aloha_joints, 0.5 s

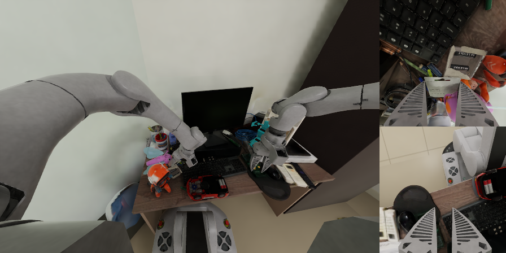R joints 69 -72 -159 -115 -18 40 58, 230 -329 148, 0 0 -100, 20 98 0, 39. L joints -29 3 136 -98 -10 49 -58, 371 129 42, 30 41 -86, -71 70 9, 80. Base. Camera -117 25 645, 84 0 -54, -1 -100 -1
[-0.500, 0.056, 2.382, -1.710, -0.183, 0.862, -1.013, 0.66, 1.208, -1.258, -2.771, -2.014, -0.318, 0.694, 1.006, 0.32, 0.000, 0.000, 0.000]

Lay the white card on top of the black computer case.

[-0.500, 0.034, 2.382, -1.707, -0.183, 0.879, -1.025, 0.64, 1.208, -1.258, -2.771, -2.014, -0.318, 0.694, 1.006, 0.33, 0.000, 0.000, 0.000]
